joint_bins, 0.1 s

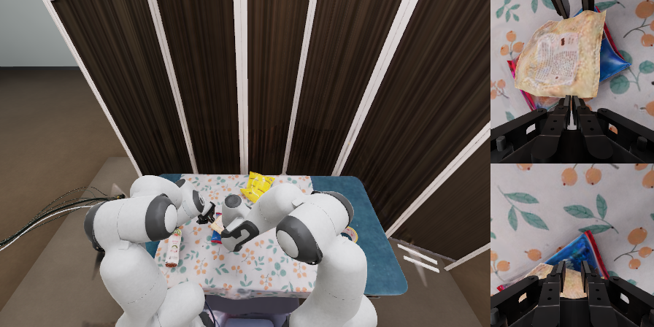R joints 16 18 22 -138 -14 161 131, 399 97 69, 8 11 -99, -81 59 0, 20. L joints 29 13 -29 -142 -28 152 106, 471 202 73, 2 -33 -94, -81 55 -20, 4. Camera -122 -11 1104, 71 3 -71, 3 -100 -1

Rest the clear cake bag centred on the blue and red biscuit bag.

127 125 129 124 129 130 127 61 128 129 130 130 130 126 128 11
